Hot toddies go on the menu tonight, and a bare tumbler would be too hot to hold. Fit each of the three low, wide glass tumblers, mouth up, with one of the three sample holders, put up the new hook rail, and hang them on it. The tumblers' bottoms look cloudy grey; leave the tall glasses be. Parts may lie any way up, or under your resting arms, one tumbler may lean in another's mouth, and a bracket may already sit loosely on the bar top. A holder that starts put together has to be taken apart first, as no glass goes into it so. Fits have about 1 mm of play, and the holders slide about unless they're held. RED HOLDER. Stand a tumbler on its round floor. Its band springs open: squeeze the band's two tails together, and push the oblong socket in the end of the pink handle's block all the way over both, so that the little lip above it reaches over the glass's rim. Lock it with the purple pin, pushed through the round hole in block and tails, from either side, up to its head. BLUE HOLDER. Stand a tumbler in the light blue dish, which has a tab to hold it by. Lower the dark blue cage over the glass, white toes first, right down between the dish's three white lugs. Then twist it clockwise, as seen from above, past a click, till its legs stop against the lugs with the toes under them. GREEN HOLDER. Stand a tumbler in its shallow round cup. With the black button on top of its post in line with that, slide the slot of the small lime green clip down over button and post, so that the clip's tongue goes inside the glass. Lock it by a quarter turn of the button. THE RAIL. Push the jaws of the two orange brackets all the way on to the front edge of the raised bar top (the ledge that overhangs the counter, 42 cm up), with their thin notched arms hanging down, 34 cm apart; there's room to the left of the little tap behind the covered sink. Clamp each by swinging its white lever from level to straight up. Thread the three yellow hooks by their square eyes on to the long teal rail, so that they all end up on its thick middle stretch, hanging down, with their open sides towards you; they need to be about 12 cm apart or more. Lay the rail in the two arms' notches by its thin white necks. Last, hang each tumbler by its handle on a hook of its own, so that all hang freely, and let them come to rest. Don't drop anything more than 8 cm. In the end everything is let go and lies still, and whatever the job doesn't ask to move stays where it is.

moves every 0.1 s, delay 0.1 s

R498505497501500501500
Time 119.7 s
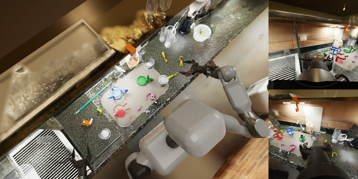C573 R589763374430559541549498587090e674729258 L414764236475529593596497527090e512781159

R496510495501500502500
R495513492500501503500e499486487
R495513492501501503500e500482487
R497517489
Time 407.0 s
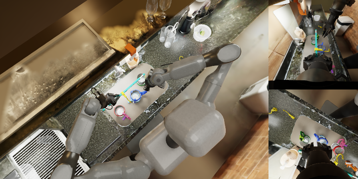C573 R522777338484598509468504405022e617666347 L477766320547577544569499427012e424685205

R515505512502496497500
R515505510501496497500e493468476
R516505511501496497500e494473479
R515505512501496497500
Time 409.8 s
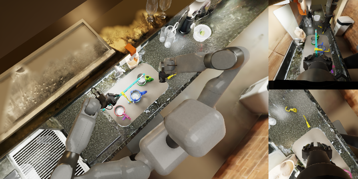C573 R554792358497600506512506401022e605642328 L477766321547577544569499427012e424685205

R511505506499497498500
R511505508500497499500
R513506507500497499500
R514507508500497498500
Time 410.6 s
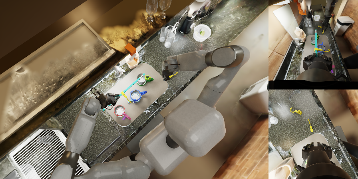C573 R563797363501600505524505403022e609646332 L477766321547577544569499427012e424685205

R511505507500497499500e511508506
R512505507500497498500e515510507
R510506506499497499500
R510506508500497499500
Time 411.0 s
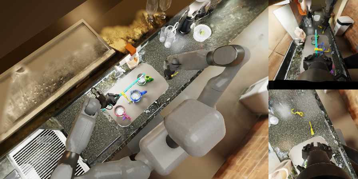C573 R567799365503600505530504405022e612649334 L477766321547577544569499427012e424685205

R514507508500496498500
R514507507500496498500e514511506
R514507508500496498500e518513507
R509506506499497499500
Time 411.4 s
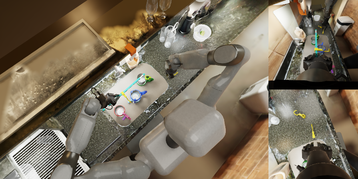C573 R573802368505600505537503407022e614651336 L477766321547577544569499427012e424685205

R508504507499497499500
R511505506500497499500e514510504
R511505506500498499500e518513504
R507505504499498500500
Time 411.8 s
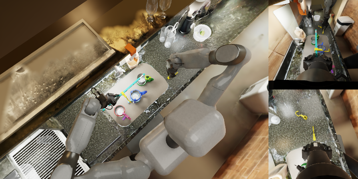C573 R576803370507600505541501409022e618654337 L477766321547577544569499427012e424685205

R507504506
R508504505500498498500e512510503
R508503504e515512503
R503503503500499500500
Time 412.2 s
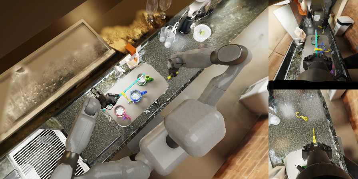C573 R579805372508600504544500410022e622658338 L477766321547577544569499427012e424685205

R504502504
R505502503500498500500e512509501
R506502503e514511501
R503502503500500500500
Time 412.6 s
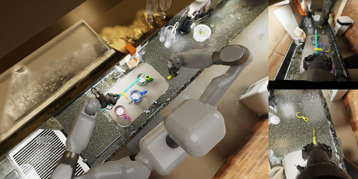C573 R580806373508600504547500411022e626660339 L477766321547577544569499427012e424685205

R504502504500499499500
R505502504e509509502
R505502504500499499500e513511501
R502502503500499500500
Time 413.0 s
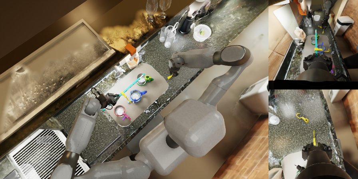C573 R582807374510599504548499412022e628663339 L477766320547577544569499427012e424685205

R502502504
R504502504501499500500
R505502503500498500500e511509500
R503501501e511509500
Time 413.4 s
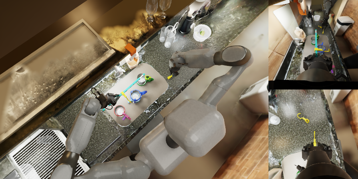C573 R584807375510599505550499414022e630665340 L477766320547577544569499427012e424685205

hold
R499499502
R501499502
R501500502
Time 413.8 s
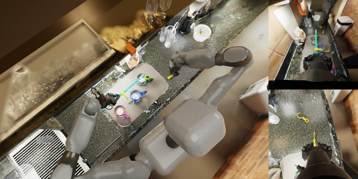C573 R583807375509599505550499414022e632666339 L477766320547577544569499427012e424685205

hold
hold
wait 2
R501504502501501499513
R502507503501502499513
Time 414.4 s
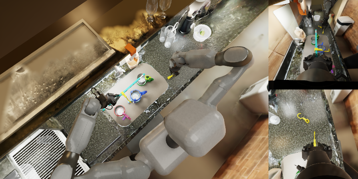C573 R584808376510599505550500413026e632667340 L477766320547577544569499427012e424685205

R500505502500501500509
R500505501
R499507500e507512503
R499508499e509514504
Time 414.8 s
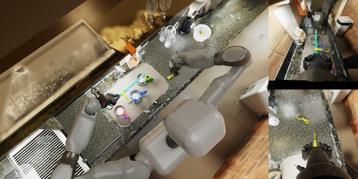C573 R585810377511599506549500413034e633669341 L477766320547577544569499427012e424685205

R498507498
R499506499
R500506500
R500505501
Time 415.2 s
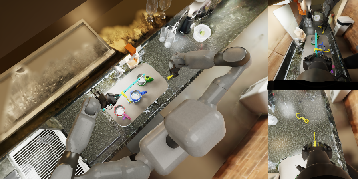C573 R585813376510599505549499413034e634672342 L477766320547577544569499427012e424685205

R500505501
R499505501
R499505500
R499505500e503507502
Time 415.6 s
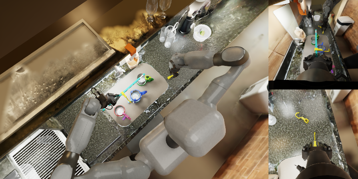C573 R585815376510599505549499413034e634673343 L477766320547577544569499427012e424685205

R500505501e503507502
R499505499
R499505500
R499505500
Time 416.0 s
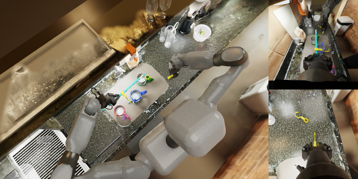C573 R585817376510599505549499413034e635675344 L477766321547577544569499427012e424685205

R500503500
hold
hold
hold
R499500501500500500466
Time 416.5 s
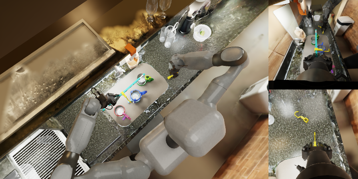C573 R585817376510599505549499413034e635676344 L477766321547577544569499427012e424685205

R499500501500500500466
R499500500500500500477
R500499500500500500489
R500499500500500500489
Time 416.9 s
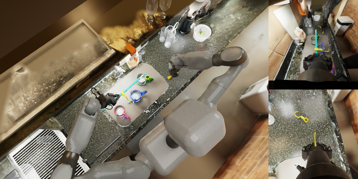C573 R585817377510599505549500413011e635675344 L477766321547577544569499427012e424685204

R500500500500500500489
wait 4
R500494499 L500496500503501502490
R500488499 L500493500505501504490
R499484500 L500491500505500504490
R499484501 L501491499505500504490
R499489500 L500494499504500503490e504491494
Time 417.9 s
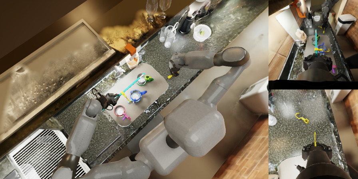C573 R585812377511599505549499413011e635673342 L477763321542576549568508427012e424684202

R499495500 L501491499505501504490e505490491
L500489499506501507490
L501489499507500506490
L501490498506500505490
